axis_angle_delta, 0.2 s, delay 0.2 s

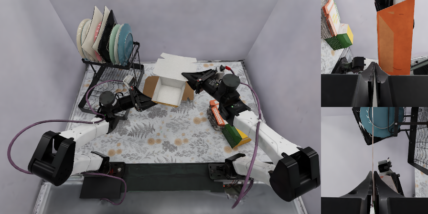R 327 -76 339, 77 64 -1, -3 2 -100, 2. L 235 49 274, 33 -94 10, -22 3 98, 0. Camera -140 6 849, 52 3 -86, 2 -100 -2

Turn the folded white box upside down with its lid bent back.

right position: 0.0 0.0 0.0; rotation: -0.19 -0.98 0.00 0.1; gripper: 0.0
left position: 0.0 0.0 -0.3; rotation: 0.19 0.86 -0.47 1.2; gripper: 0.0
